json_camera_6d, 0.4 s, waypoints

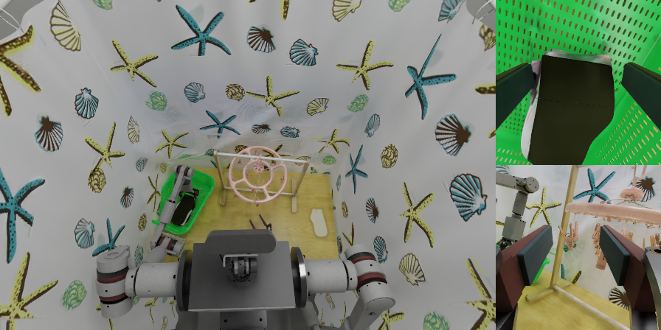R 39 269 1269, -49 -87 11, 87 -49 1, 47. L -347 189 1506, -1 54 84, 100 9 -4, 78. Camera 1450, 1 -51 -86
{"right": {"position": [0.039, 0.269, 1.269], "rotation": [-0.042, -0.101, -0.994, 0.873, -0.487, 0.012], "gripper": 0.047}, "left": {"position": [-0.347, 0.189, 1.506], "rotation": [0.099, -0.836, 0.539, 0.995, 0.090, -0.042], "gripper": 0.078}}

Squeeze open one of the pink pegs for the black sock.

{"right": {"position": [0.039, 0.269, 1.269], "rotation": [-0.043, -0.100, -0.994, 0.873, -0.487, 0.011], "gripper": 0.046}, "left": {"position": [-0.348, 0.189, 1.510], "rotation": [0.099, -0.840, 0.533, 0.995, 0.090, -0.043], "gripper": 0.078}}
